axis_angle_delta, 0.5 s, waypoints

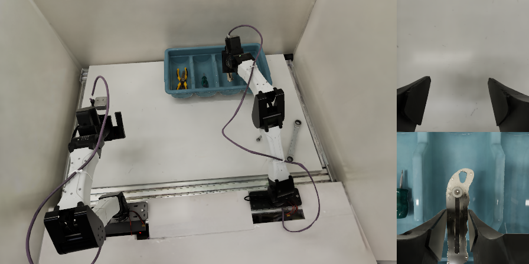R 626 -203 110, 72 -2 -70, -1 -100 2, 30. L 296 327 164, 73 2 -68, 2 -100 0, 84. Camera -179 10 979, 47 -3 -88, -9 -100 -1

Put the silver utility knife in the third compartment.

right position: 1.5 0.3 -6.9; rotation: 0.23 -0.95 0.20 2.3; gripper: 0.0
left position: -0.1 0.0 -0.1; rotation: 0.09 -0.83 0.55 0.5; gripper: 8.5
